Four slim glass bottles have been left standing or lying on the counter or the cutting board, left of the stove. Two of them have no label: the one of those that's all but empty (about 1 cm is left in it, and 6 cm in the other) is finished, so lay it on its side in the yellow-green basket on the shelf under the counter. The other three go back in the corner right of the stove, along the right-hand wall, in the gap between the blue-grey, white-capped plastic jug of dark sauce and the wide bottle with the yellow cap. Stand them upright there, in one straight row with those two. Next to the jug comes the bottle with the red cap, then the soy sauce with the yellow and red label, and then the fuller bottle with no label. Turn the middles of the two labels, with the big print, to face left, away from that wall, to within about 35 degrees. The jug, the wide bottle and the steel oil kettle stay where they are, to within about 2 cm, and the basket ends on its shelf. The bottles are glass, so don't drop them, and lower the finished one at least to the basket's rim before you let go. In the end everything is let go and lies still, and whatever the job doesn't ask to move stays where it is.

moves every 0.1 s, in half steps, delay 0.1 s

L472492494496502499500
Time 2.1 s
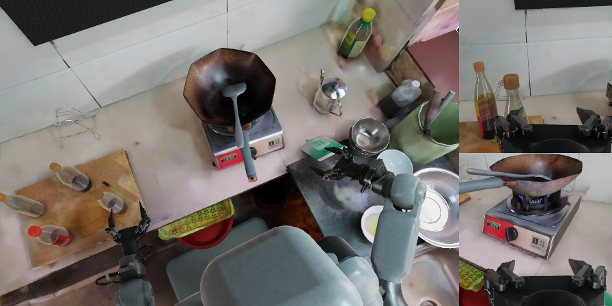C571 R573780346437559551564502577090e600757221 L414772302473524593596502528089e461755149

L444486489494504498500
L428476487495504502500
L428480487493504502500e434494500
L426482486491504501500e427490500
L428482487491506501500
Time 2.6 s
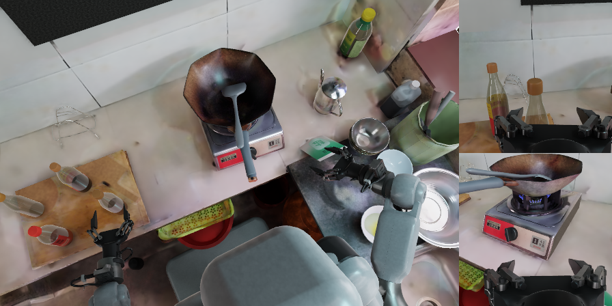C571 R573780346437559551564502577090e600757221 L401769299477529593597501524089e451755149

L428482487492504499500
L423484487492504499500
L427484489494504500500e424470496
L425484488493504502500e420460495
L425488488491504501500
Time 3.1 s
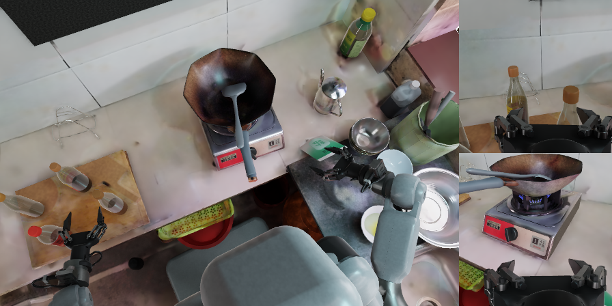C571 R573780346437559551564502577090e600757221 L384764297483536592598501518089e433750150

L427488489492504499500
L426488491492504499500e427450500
L423488489492504499500e422438496
L424490490492504499500
L424494490494504500500
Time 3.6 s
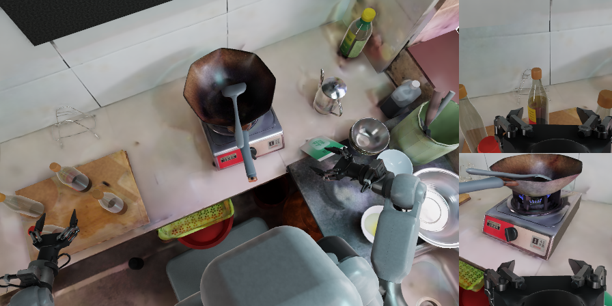C571 R573780346437559551564502577090e600757221 L366761294488542590599501513089e415739150

L423492494494504500500
L423492494494502498500e436432510
L423494498494502498500e434424511
L422506496492504499500
L426506497492504499500
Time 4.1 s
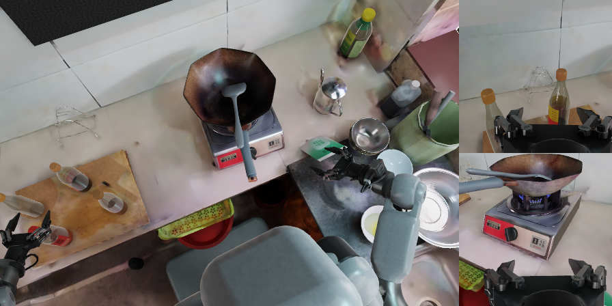C571 R573780346437559551564502577090e600757221 L349759294493547588600500509089e400725153

L424508496494504500500
L424514496496506499500
L424522492494504498500e454438536
L430534488496504500500e460450536
L437546484496504500500
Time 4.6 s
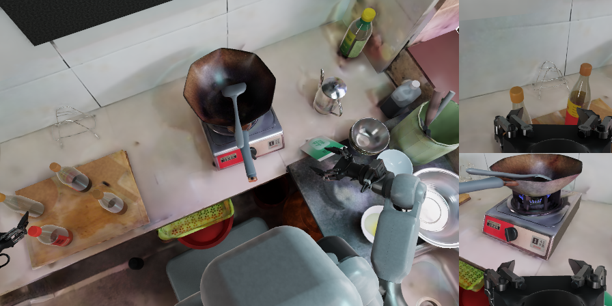C571 R573780346437559551564502577090e600757221 L332761294498550587600499502089e388713162

L443552482496504499500
L453552488500504500500
L461558491502504501500
L471558491503504499500
L477536493
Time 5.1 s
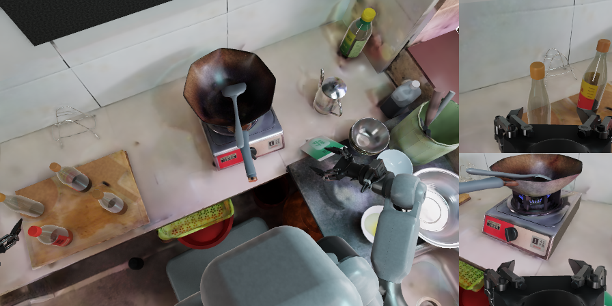C571 R573780346437559551564502577090e600757221 L321775291503551586600499497089e385718172

L484528502500500500500
L489526511
L494528515502502501500
L494522510
L493516506
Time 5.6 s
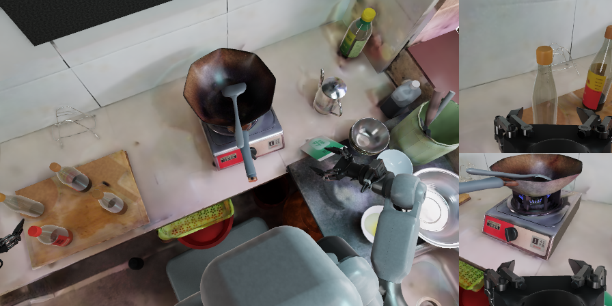C571 R573780346437559551564502577090e600757221 L318783292504550586600500495089e385725178

L495514507
L497514507
L498514506500502500500
L496512505
L496510505
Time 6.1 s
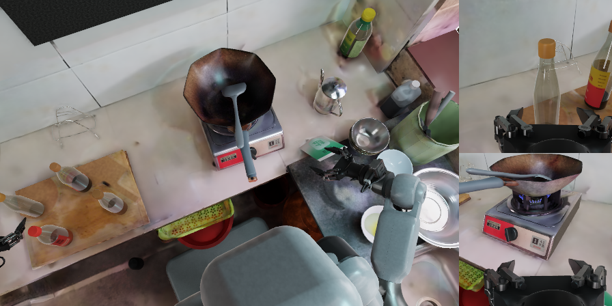C571 R573780346437559551564502577090e600757221 L317786294505550586600500495089e385727182

L499506504
hold
hold
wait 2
L501514526
L499528551
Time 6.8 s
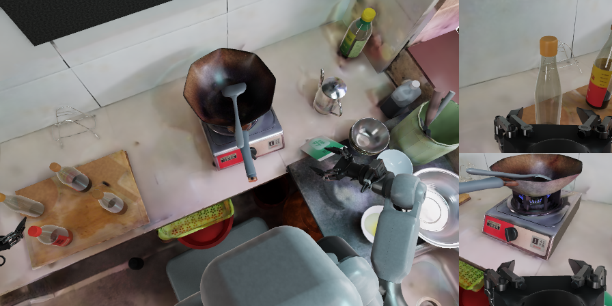C571 R573780346437559551564502577090e600757221 L316788295505550586600500495089e385728185

L504528555
L499522542
L495516530
L499514525
L498506512500500500460
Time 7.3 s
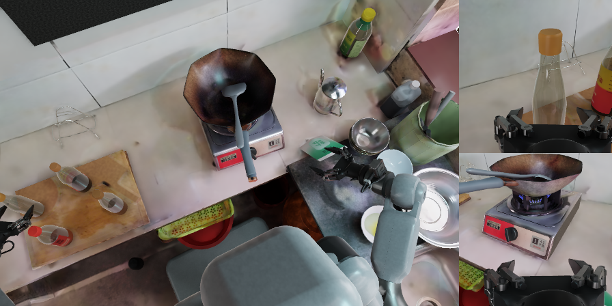C571 R573780346437559551564502577090e600757221 L317794306505550586600500494089e385732196

L497502503500500500460
L496500499500500500460
L500500500500500500460
L500500500500500500460
L500500500500500500460
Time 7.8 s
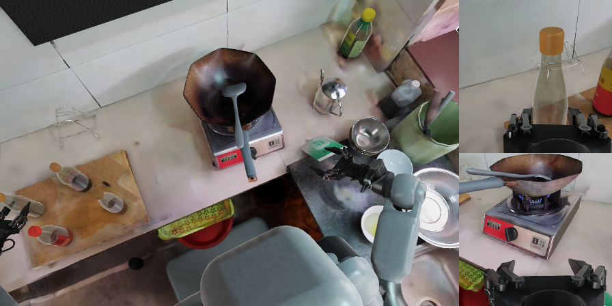C571 R573780346437559551564502577090e600757221 L317794307505550586600500494054e385733198

L500500500500500500460
L500488500
L500474500
L500454500
L496434505
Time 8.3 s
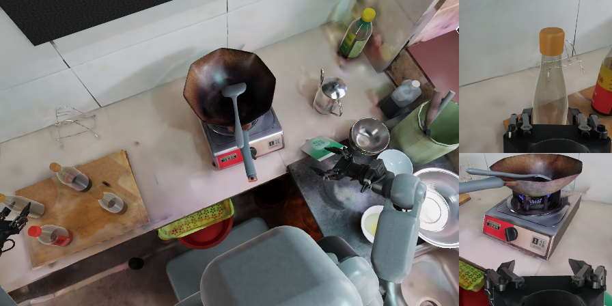C571 R573780346437559551564502577090e600757221 L318794306506552585600499494054e385732196

L491436512508500501490
L490446515510500502490
L493464512507500503490
L494466510507500503490
L494466510507500503490
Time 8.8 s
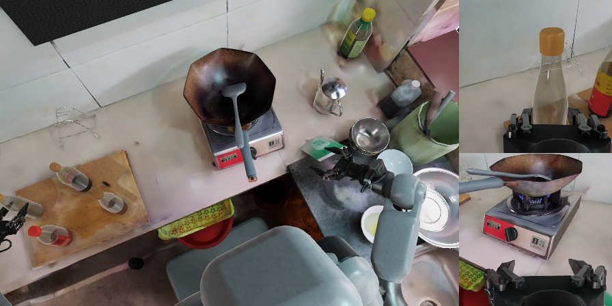C571 R573780346437559551564502577090e600757221 L318791306506553585600499494054e385731194

L489462511507500503490
L492470510
L498482506
L499494502
L500498500
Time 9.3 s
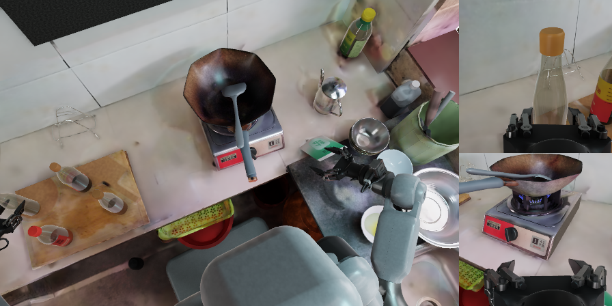C571 R573780346437559551564502577090e600757221 L317786307505550586600500494054e384730193

hold
hold
L517486500497498497490
L532474502494496493490
L558454505493498491490
L577446506491498486490
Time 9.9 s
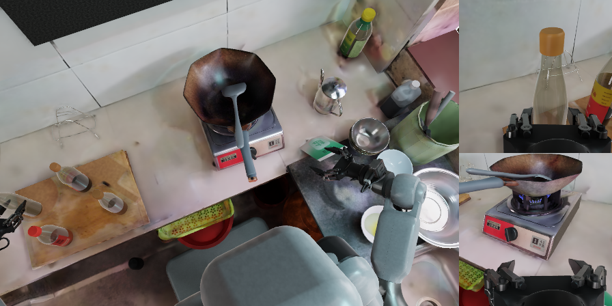C571 R573780346437559551564502577090e600757221 L321783307505553585600496497054e385728189

L593442504489498485490
L600442502487496484490
L593452498489498485490
L581464495492498486490
L570474491492496488490e496454462
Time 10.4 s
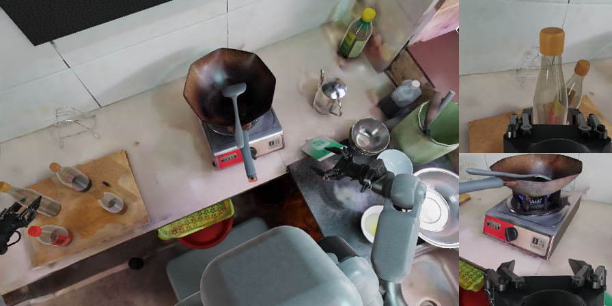C571 R573780346437559551564502577090e600757221 L342770306509560579598480503054e385721176

L542486492494498493490e490450475
L547492488492500493490
L558500482491494486490
L576490482491496484490
L574494480493496484490e495416468
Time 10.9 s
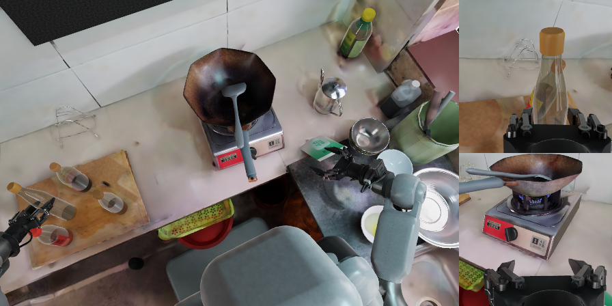C571 R573780346437559551564502577090e600757221 L356766304512564576595469510054e384712168

L569506471493494484490
L571514467491494484490
L571524467491494484490
L569526467496492483490
L561528466496492483490
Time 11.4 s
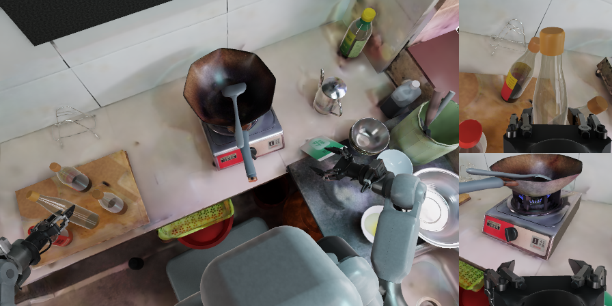C571 R573780346437559551564502577090e600757221 L373767297517566573588457519054e386702160

L557532464498492484490
L553540463498492484490
L552546460498492482490e528510466
L533526476500496489490e509486482
L531528480497496490490
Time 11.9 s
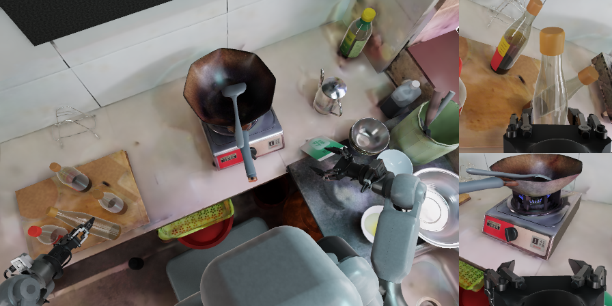C571 R573780346437559551564502577090e600757221 L386776288520565573580446526054e393707152

L542536480499494487490
L558550471498492482490
L539538477499496487490e501476492
L539532483499496487490e489462502
L544538485499492487490
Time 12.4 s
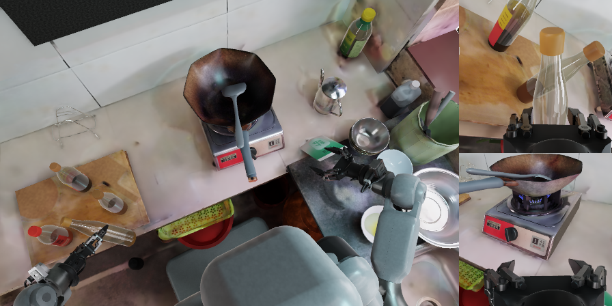C571 R573780346437559551564502577090e600757221 L395784284523563574572438531054e395705149

L561554476496492483490
L569558477497494480490
L564554484499494480490e479482522
L564552484498494482490e471478532
L540534485498496489490
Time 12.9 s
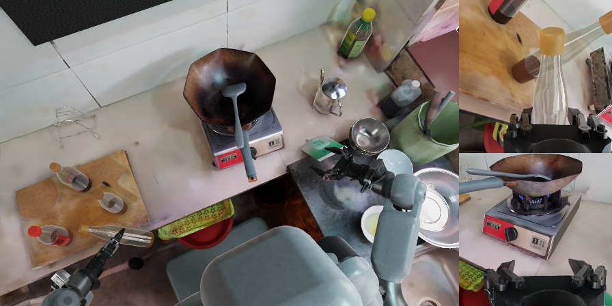C571 R573780346437559551564502577090e600757221 L407795282525561576560429537054e392701152

L544536487496498488490
L553538497500494483490
L563550488498494482490
L544538485498498489490
L542530497501496487490
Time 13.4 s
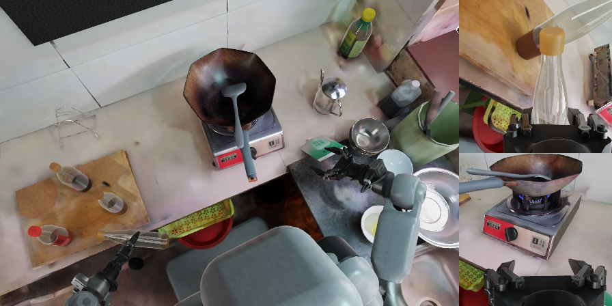C571 R573780346437559551564502577090e600757221 L418805279527559576549424542054e389703157

L548536504501494486490
L568552496499494480490
L548534493499498487490
L543530500501496487490
L552538503501494486490
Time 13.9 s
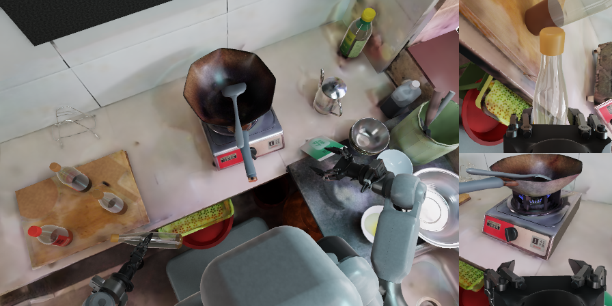C571 R573780346437559551564502577090e600757221 L427814280529556577538419545054e397719152

L574552497499494480490
L552534494499498487490
L547530501501498487490
L555536506501494486490
L577548502502494479490
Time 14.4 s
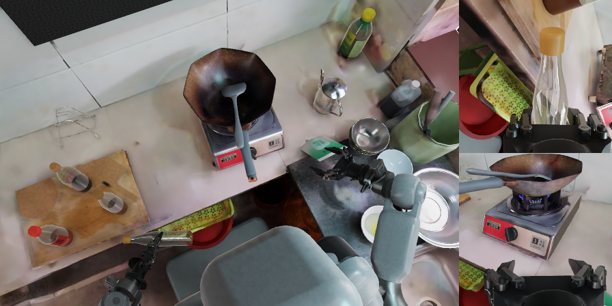C571 R573780346437559551564502577090e600757221 L436823282529554579526416547054e406731152

L555530498501498486490
L549528502501498487490
L558534510502496484490
L580544505502496479490
L559528497501500487490
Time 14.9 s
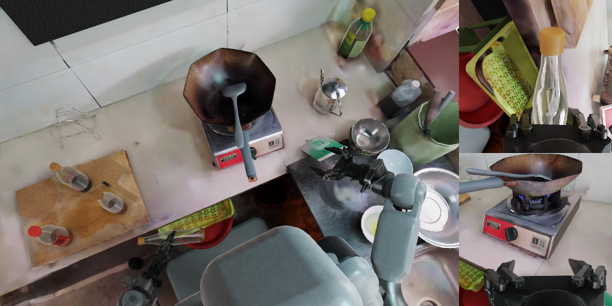C571 R573780346437559551564502577090e600757221 L447834283530550581513414549054e416743153

L555526502501498487490e542532503
L562532511502494484490e554544510
L576538508502496479490
L560526500501500486490
L549518502502500488490
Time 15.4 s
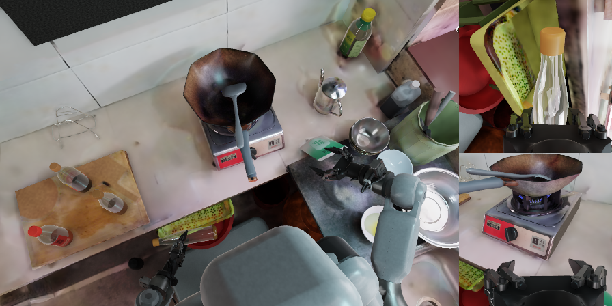C571 R573780346437559551564502577090e600757221 L458843285531548582501413550054e426752156

L548514508502500488490
L554514506502500488490
L551510502502500490490
L545506500502502490490
L542502501503502493490
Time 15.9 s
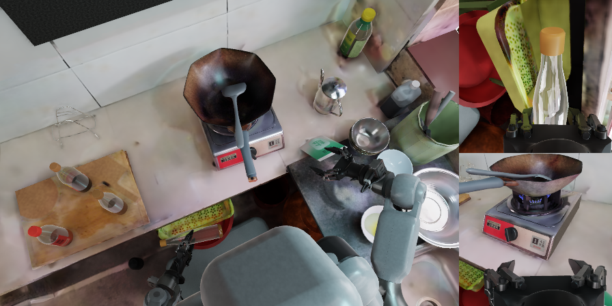C571 R573780346437559551564502577090e600757221 L463849286531546583494414550054e431756158

L540500503503502493490
L542500503504502491490
L540500503504502491490
L540500501503502493490
L539496500503504493490
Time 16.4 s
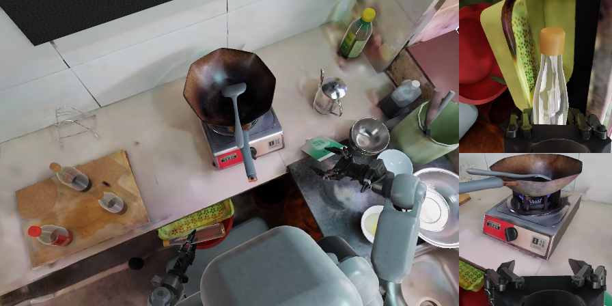C571 R573780346437559551564502577090e600757221 L465851287530546584491414550054e433758160

L534490500504504495490
L530488501504504495490
L530488501504504495490
L532488500504504495490
L532488500504504495490
L524492499
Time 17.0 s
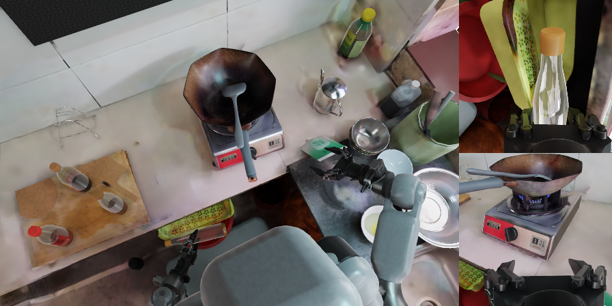C571 R573780346437559551564502577090e600757221 L467851287531545584490414550054e434759160

L513494499
L508494501
L506496500
L504498500
hold
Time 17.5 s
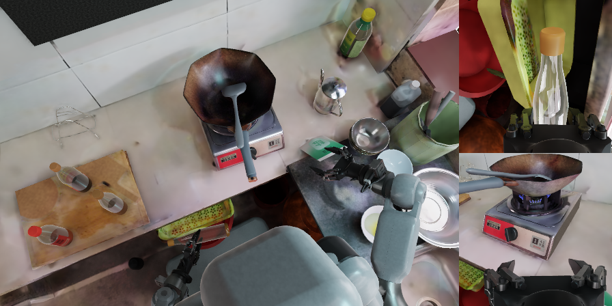C571 R573780346437559551564502577090e600757221 L469851287533544584490413549054e435759160

hold
L493500519504498500490
L486502537508494501490
L476510544511494504490
L473516541513494505490
L476522534513494505490
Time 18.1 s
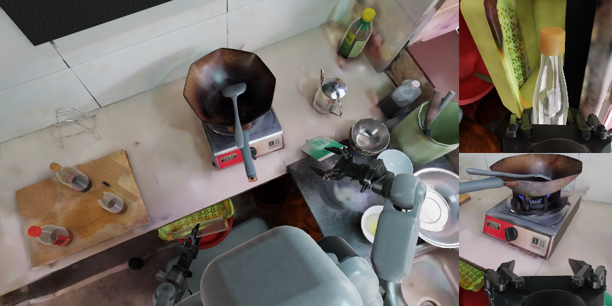C571 R573780346437559551564502577090e600757221 L468850294530537588489410542054e437762165

L480522531513494505490
L479520533513494505490
L475520536514494508490
L472518539512492507490
L472518539510492506490
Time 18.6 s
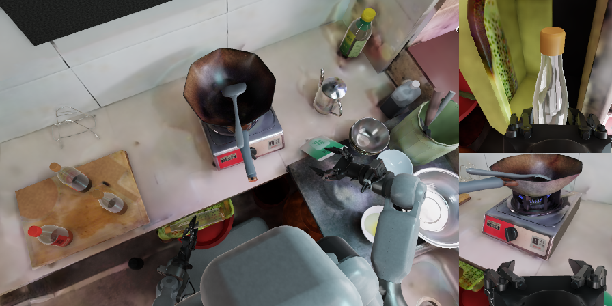C571 R573780346437559551564502577090e600757221 L464853303525525594491405528054e440768175

L477522532499494502490
L481526527488496498490
L482524523482496495490
L481518527484494496490
L483512532487496495490
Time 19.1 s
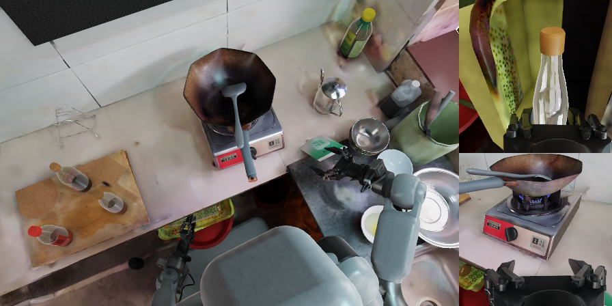C571 R573780346437559551564502577090e600757221 L460859309521531593488407534054e442770181

L485512533487496495490
L485514527485496494490
L488514521485496494490
L489512517485498494490
L489510517485498494490
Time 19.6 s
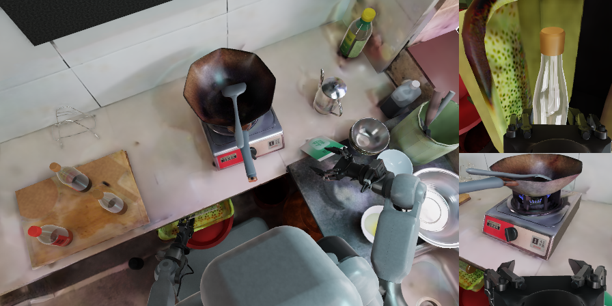C571 R573780346437559551564502577090e600757221 L459864314521543588482414547054e442771185

L488510519485498494490
L490510520485498494490
L487512527487498495490
L483516532490498494490
L479526537496498499490
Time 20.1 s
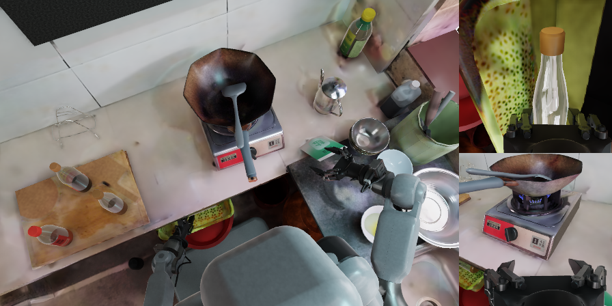C571 R573780346437559551564502577090e600757221 L458868318523553581477422558054e442772189

L477534532501498503490
L485528516
L492528510
L491528512e486500537
L490524515e483498538
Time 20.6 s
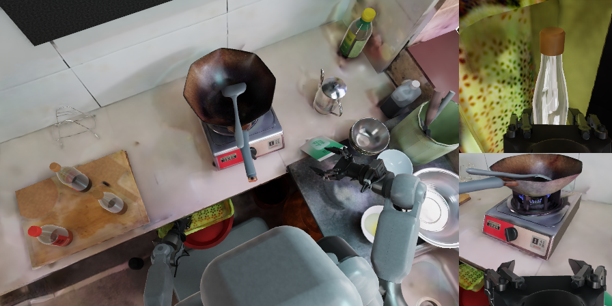C571 R573780346437559551564502577090e600757221 L455874324522553582476422557054e442774199

L485520511
L485518505
L492514505
L495514509496500499490
L491514512
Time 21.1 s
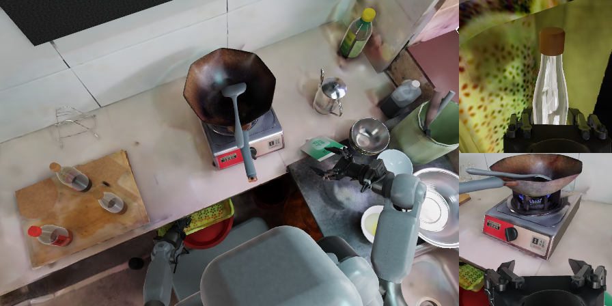C571 R573780346437559551564502577090e600757221 L454878326522554581477422558054e441774205

L489514511496498499490
L492510505e485496518
L493506502e484496509
L491504501
L487504501
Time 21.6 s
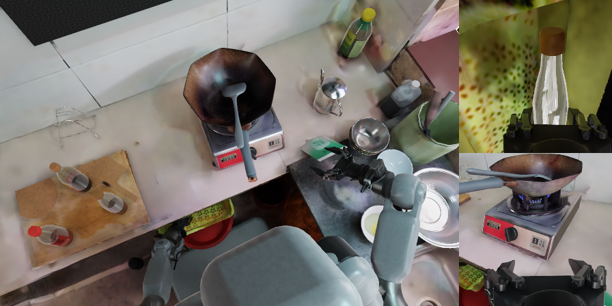C571 R573780346437559551564502577090e600757221 L455879327523554581475423559054e440773209

L487502501
L487502501
L489500500
L493500502
hold
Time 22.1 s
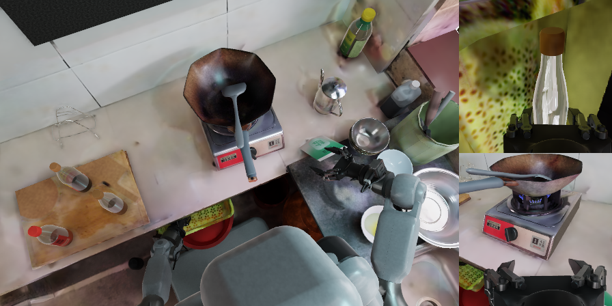C571 R573780346437559551564502577090e600757221 L453880327522555581476423559054e439773209

hold
hold
hold
hold
L500500500500500500514
L502500501500502500508
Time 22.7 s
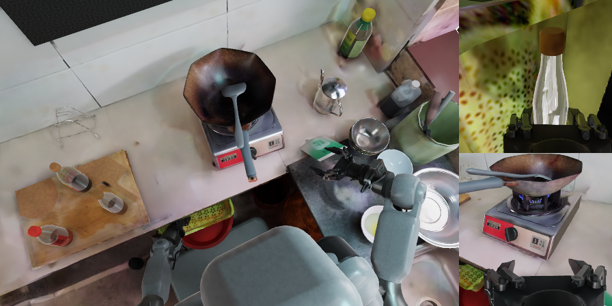C571 R573780346437559551564502577090e600757221 L453880327522555581476423559055e439773209

L503500499500502500505
L500504496
L502522477493500502500
L502522479493500502500
L503496480501500503500
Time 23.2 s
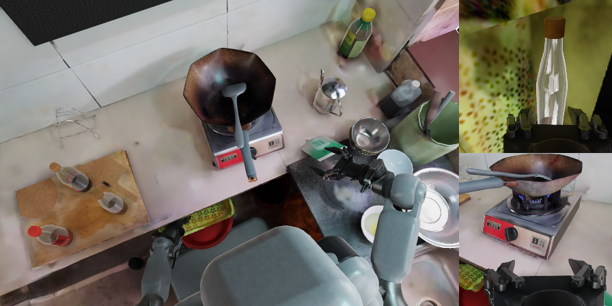C571 R573780346437559551564502577090e600757221 L453878329523554581475423558062e439773208

L505474476505500504500
L512462468502500501481
L515454473498500499481
L515452472500500500487
L515456467
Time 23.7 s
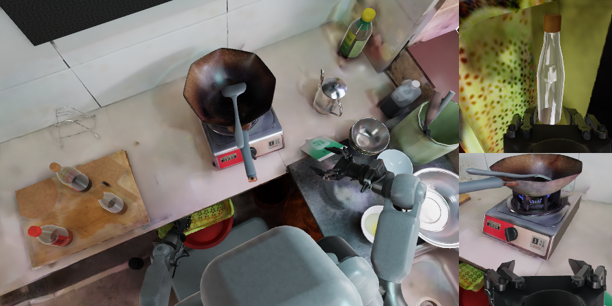C571 R573780346437559551564502577090e600757221 L455871322522554581476422558046e437772197

L512470468507502503500
L508476479515502506500
L507484483515502506500
L507488481514502508500
L505488482514502508500
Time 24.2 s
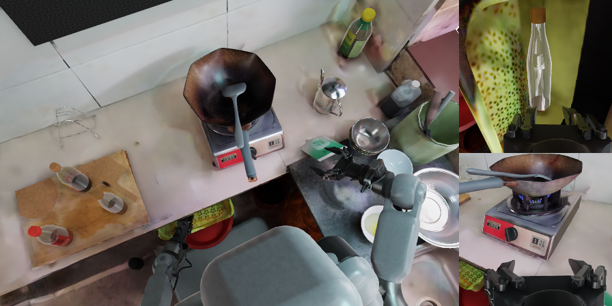C571 R573780346437559551564502577090e600757221 L457863317521545587480415549045e436771187

L505492481514502508500
L503490480514502508500
L505488476514504508500
L506488472514504508500
L508488469514504508500
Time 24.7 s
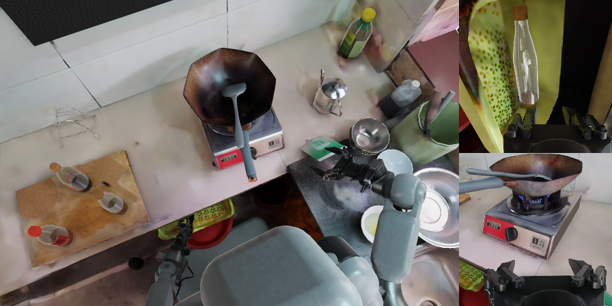C571 R573780346437559551564502577090e600757221 L459858314520532592486407535045e437770184

L510490468514504508500
L509490471515502506500
L512492464504504501500
L517496457494506500500
L519490456490506498500
